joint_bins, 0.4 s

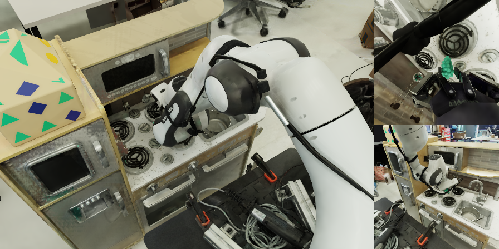R joints 2 60 2 -100 -1 184 -55, 711 56 85, 40 4 -92, -79 52 -32, 41. Camera 13 347 1006, 54 -31 -78, -50 -87 0

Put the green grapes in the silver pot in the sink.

128 128 128 128 128 128 128 2
